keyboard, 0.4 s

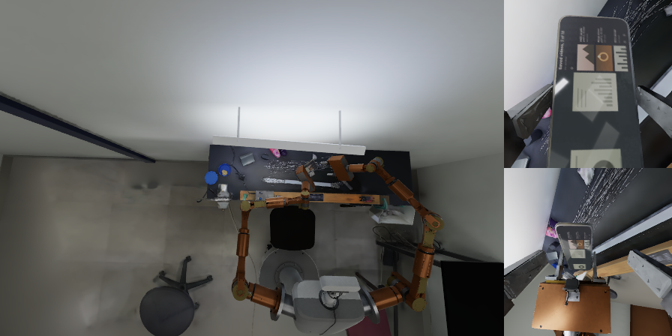R 491 1295 193, -50 86 11, 55 41 -73, 84. L 383 1366 188, 26 78 57, 55 36 -75, 77. Camera 1507, 2 99 15, 100 -2 0

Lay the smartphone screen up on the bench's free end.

R> a16 f28 w3 x1 L> d35 r5 s5 i1 j2 x15
